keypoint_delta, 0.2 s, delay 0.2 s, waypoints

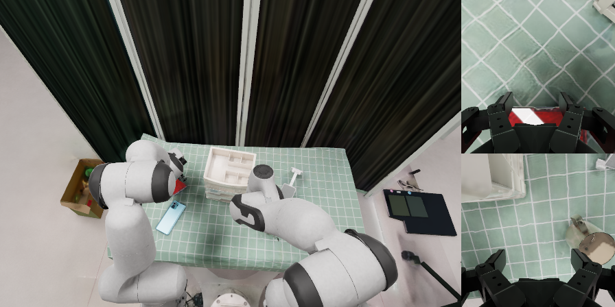R 118 1083 420, -2 100 -5, 98 1 -20, 85. L -239 1186 656, 23 95 20, 65 0 -76, 60. Camera 1210, 2 83 56, 100 -2 0

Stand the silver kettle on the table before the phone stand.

R466495507504501509505499515 L497500496504500502492500503
